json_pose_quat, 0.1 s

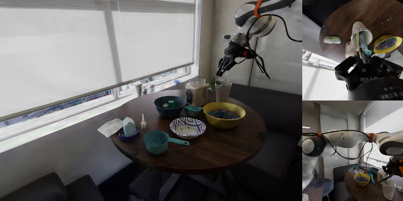R 656 -240 177, 28 44 -85, -79 61 5, 18. Camera 296 627 406, 68 -62 -39, -70 -71 -7
{"arm": {"position": [0.656, -0.240, 0.177], "rotation": [0.233, -0.420, 0.866, 0.141], "gripper": 0.018}}

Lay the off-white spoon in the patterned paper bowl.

{"arm": {"position": [0.663, -0.240, 0.159], "rotation": [0.231, -0.435, 0.855, 0.164]}}
